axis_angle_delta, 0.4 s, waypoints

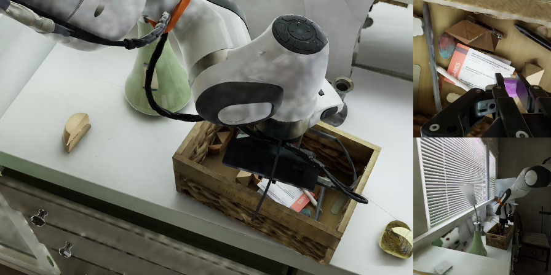R 529 -303 69, 1 2 -100, -33 94 2, 21. Camera 78 -532 879, 45 36 -82, 63 -77 0

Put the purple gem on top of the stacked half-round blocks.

position: -3.4 8.6 9.1; rotation: -0.13 0.08 -0.99 7.1; gripper: 0.0
